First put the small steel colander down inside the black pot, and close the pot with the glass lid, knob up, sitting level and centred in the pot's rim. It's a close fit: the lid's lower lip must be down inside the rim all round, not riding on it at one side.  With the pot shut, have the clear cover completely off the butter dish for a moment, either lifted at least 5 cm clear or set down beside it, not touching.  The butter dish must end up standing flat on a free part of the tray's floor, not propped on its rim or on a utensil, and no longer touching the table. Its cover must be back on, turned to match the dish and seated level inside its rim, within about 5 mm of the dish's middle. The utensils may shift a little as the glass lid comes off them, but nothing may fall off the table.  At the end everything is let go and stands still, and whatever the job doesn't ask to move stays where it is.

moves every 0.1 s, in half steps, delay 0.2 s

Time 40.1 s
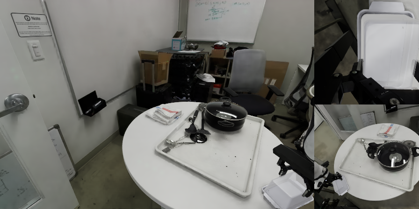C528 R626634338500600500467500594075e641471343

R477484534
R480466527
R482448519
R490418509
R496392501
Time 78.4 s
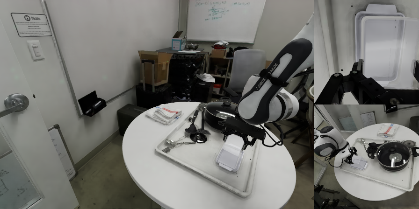C528 R591627384494600505420492560075e625470327

R503516495
R503518495497500497490
R500518498495500495490
R498514498495500495490
R498508500495500495490
hold
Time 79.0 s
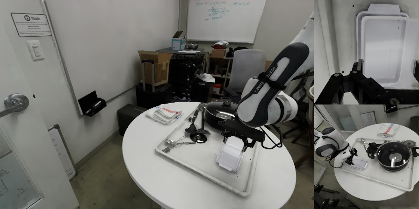C528 R591630384495600504420494560075e624472327

hold
R503502497
R505502497
R505500497
R504500499
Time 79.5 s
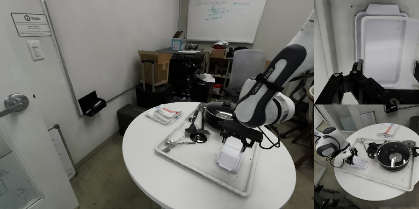C528 R590630384496600503420495560075e623473327

hold
hold
hold
hold
R500498500500500500514
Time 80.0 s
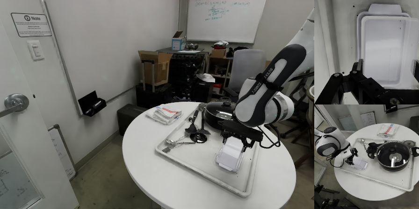C528 R591630384497600502420496560075e623473327

R500498500500500500513
R500498500500500500513
R500498500500500500507
R500500498
hold
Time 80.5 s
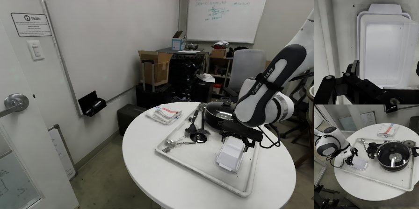C528 R591630384497600502420496560088e623472326

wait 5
R503478497
R503458497
R503422495
R505390493
R506366488
R509352484
R510374479
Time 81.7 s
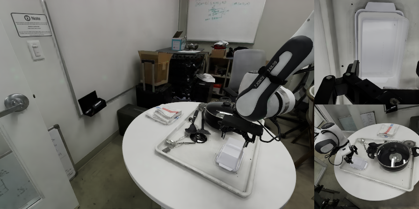C528 R590620386498600503420496560088e625466322

R511400477
R513440476
R514470480
R513488485
R512496489
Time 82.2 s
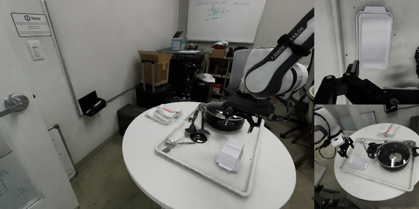C528 R590603385497600502420496560088e631455315

R508494492
R505492493
R501492496
R500492498
R498496500
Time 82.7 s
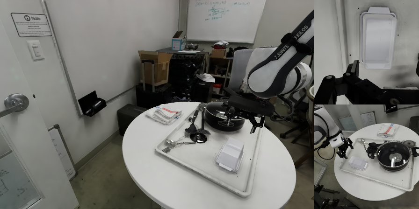C528 R591603383498600502420497560088e632454315

hold
hold
hold
hold
R500502502
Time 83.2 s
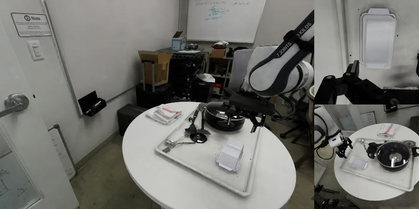C528 R591602383497600502420497560088e632453314

R500502502
R500502502
R498502502
R498502502
R498502502
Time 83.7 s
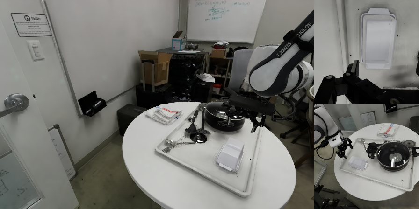C528 R591602383497600502420497560088e632453314

hold
hold
hold
hold
hold
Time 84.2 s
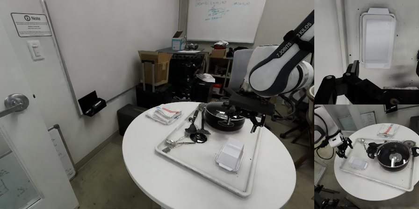C528 R591602383497600502420496560088e632453314

hold
hold
hold
hold
hold
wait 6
done
